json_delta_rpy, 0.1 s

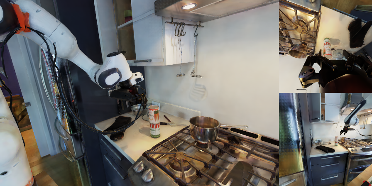R 585 -73 278, 44 1 -90, -1 100 1, 88. Camera -8 -572 552, 75 62 -24, 62 -78 -8

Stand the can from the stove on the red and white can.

{}
